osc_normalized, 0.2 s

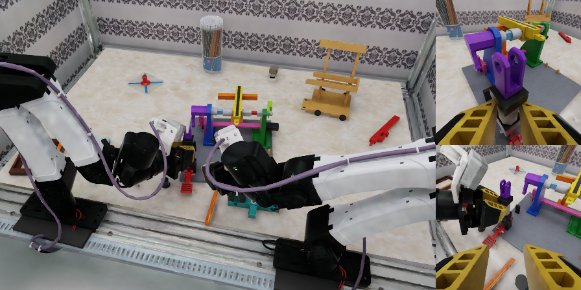R 114 -50 144, 64 64 -42, 71 -71 0, 37. L 193 49 93, 85 -44 -29, -45 -89 4, 23. Camera -433 -181 755, 69 17 -70, 23 -97 -1

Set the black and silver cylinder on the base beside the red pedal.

[0.000, 0.000, 0.000, 0.000, 0.000, 0.000, 0.20, 0.009, 0.002, 0.001, -0.001, 0.055, -0.001, 1.00]
